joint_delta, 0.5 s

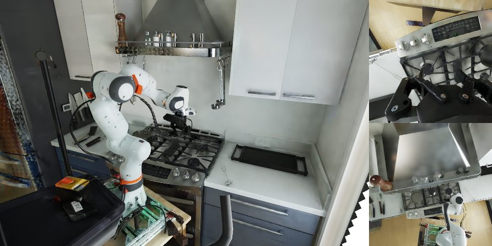R joints 12 -27 -12 -151 1 128 -4, 398 17 254, 4 10 -99, -6 99 10, 87. Camera -502 -835 857, 69 62 -38, 67 -74 0

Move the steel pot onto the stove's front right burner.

R674708597617548589725500
